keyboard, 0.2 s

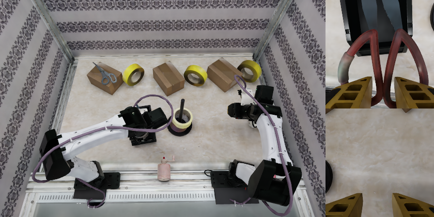R 316 807 447, -22 82 52, 97 21 8, 29. L -94 799 326, -4 96 28, 99 1 10, 22. Camera 961, -1 87 49, 100 1 0

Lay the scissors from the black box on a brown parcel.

R> d27 f8 s9 i1 e2 l2 L> x22
